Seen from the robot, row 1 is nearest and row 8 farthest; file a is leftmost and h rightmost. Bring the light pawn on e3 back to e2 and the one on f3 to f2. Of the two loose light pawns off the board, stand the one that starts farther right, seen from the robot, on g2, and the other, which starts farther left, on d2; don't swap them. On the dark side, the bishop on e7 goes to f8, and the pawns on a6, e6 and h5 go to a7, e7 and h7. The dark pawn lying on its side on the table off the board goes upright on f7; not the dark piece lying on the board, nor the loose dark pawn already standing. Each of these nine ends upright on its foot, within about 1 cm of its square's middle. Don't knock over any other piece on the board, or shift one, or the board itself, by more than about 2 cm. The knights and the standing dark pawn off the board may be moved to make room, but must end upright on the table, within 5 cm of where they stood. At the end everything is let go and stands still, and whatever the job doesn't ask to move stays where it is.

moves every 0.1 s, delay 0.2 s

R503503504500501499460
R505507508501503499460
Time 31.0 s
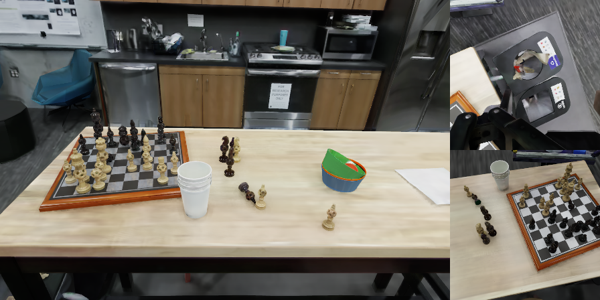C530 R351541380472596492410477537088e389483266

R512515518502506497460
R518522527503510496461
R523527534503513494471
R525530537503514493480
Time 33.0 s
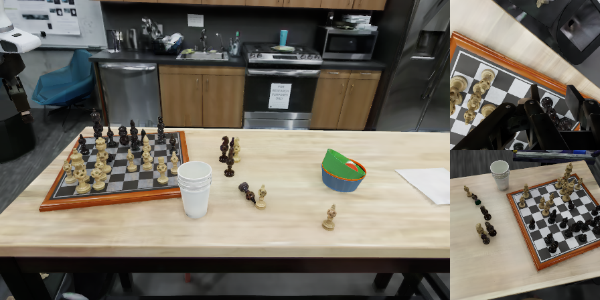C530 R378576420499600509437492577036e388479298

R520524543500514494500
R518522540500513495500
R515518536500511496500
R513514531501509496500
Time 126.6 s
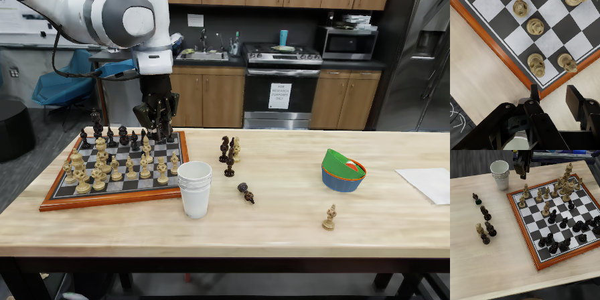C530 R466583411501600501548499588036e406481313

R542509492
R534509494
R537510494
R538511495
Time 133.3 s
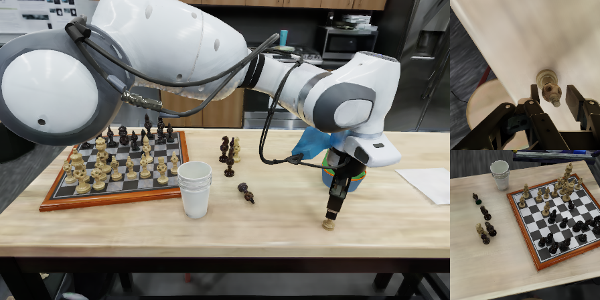C530 R568612376498600500547501588036e459527332

R500503502
R499503502
R499503502
R499503502
R498502501500500499464
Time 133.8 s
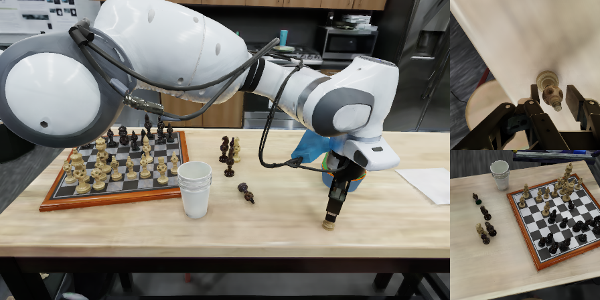C530 R568613376499600500547501588036e459527332

R497500501500500500464
R497498500500500500468
R498496499500500500477
R498490499500500500479
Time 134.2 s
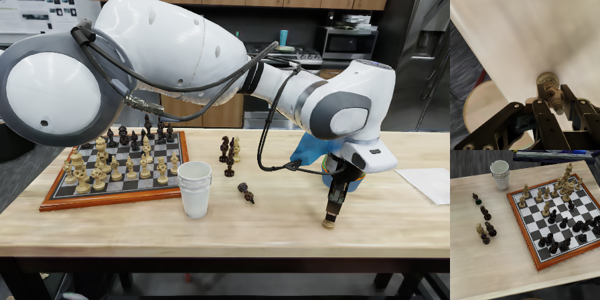C530 R569614377500600500547500588022e458527333

R498485499500500500479
R499473499500500500479
R498463499
R497469498
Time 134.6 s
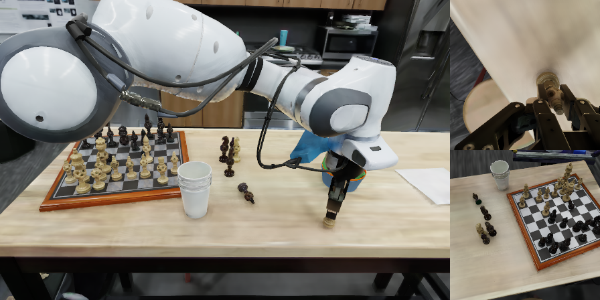C530 R569612377501600501547499588022e458526333

R496479496
R497490495498500502490
R498499495497500503490
R498502495497500503490
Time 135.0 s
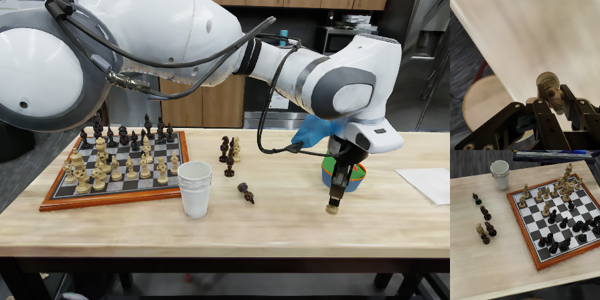C530 R569603378502600503547497588022e457522332

R499501495497500502490
R502500496
R504500498
R504500499
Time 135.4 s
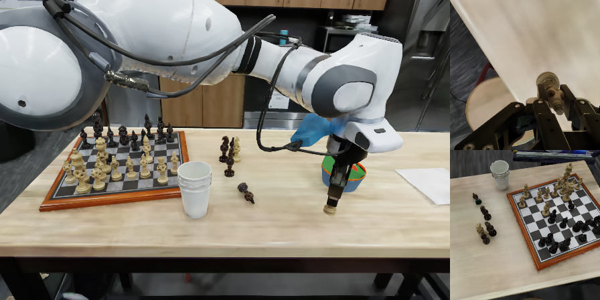C530 R567603377500600502547499588022e456522332

R505501500
R504502500
R503502500
R502501499
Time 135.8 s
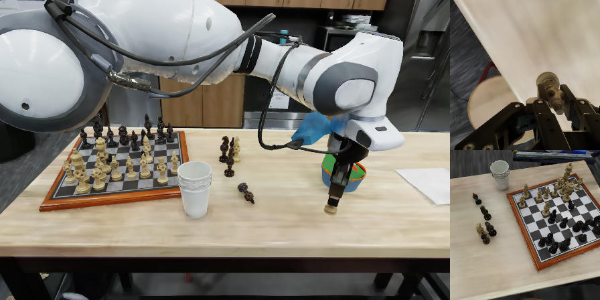C530 R567603377499600500546500589022e457523332

hold
hold
hold
R498499501
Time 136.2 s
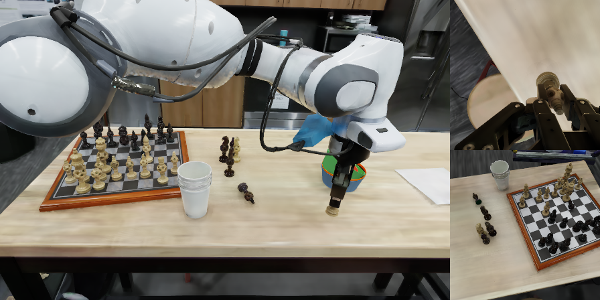C530 R568604376500600500546500589022e457524332

R498500501
R498500501
R498500501
R498500501
R498500501
R496494502
